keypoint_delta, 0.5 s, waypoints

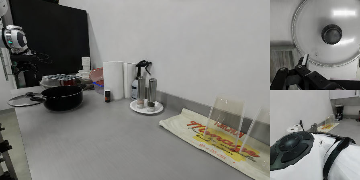R -752 248 928, 2 100 4, -77 4 -64, 88. Camera 400, 1 31 95, 100 -4 0

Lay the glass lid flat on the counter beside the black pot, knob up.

R502498489497504489495495491
